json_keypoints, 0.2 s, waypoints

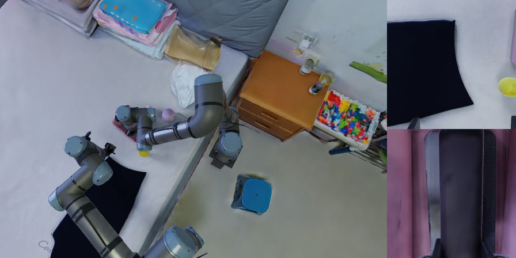R 534 -183 53, 0 -1 -100, -14 -99 1, 39. L 487 51 313, -4 1 -100, -12 -99 0, 87. Camera 46 -6 1445, 13 -24 -96, -88 -48 0
{"right": {"points": [534.4, -181.8, 172.6, 537.9, -153.5, 52.4, 530.0, -211.8, 52.8]}, "left": {"points": [491.3, 49.9, 433.2, 480.4, -2.6, 313.1, 492.7, 104.0, 313.4]}}

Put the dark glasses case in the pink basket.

{"right": {"points": [533.4, -182.7, 157.1, 534.2, -173.7, 37.0, 531.5, -193.5, 37.2]}, "left": {"points": [491.2, 49.9, 433.2, 480.3, -2.8, 313.2, 492.7, 104.1, 313.4]}}
